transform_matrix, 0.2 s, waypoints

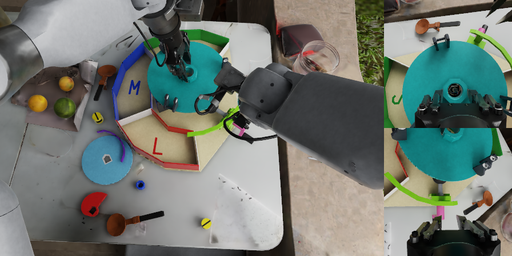R 459 -144 159, 32 -1 -95, 80 -54 28, 28. L 567 2 163, -4 -25 -97, -99 12 1, 46. Camera 122 -27 896, 37 1 -93, 4 -100 0
right matrix: 0.513 0.795 0.324 0.459 0.843 -0.538 -0.014 -0.144 0.163 0.280 -0.946 0.159; gripper: 0.028
left matrix: -0.114 -0.993 -0.040 0.567 -0.960 0.120 -0.252 0.002 0.255 0.010 -0.967 0.163; gripper: 0.046

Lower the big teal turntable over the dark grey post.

right matrix: 0.510 0.794 0.329 0.458 0.844 -0.536 -0.014 -0.144 0.166 0.285 -0.944 0.159; gripper: 0.027
left matrix: -0.119 -0.992 -0.042 0.565 -0.960 0.126 -0.251 0.002 0.254 0.011 -0.967 0.151; gripper: 0.000
